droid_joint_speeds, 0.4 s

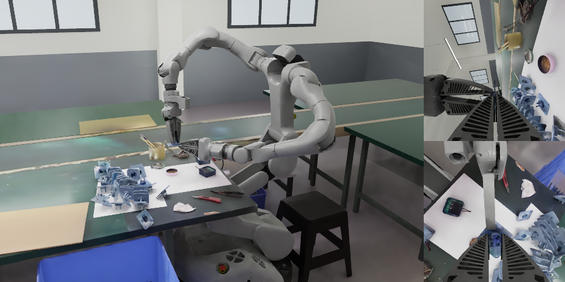R joints 40 -21 -137 -85 49 2 56, 544 -31 210, 2 23 -97, 79 59 15, 26. L joints 68 69 56 -121 48 2 15, 519 -8 190, 63 -78 -7, 8 15 -99, 2. Camera 965 1620 827, -32 -88 -34, -94 35 0

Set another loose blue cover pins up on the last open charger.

[0.00, 0.01, 0.01, 0.00, 0.00, -0.01, 0.00, 0.84, -0.01, 0.00, 0.00, 0.02, 0.00, -0.03, 0.00, 0.80]
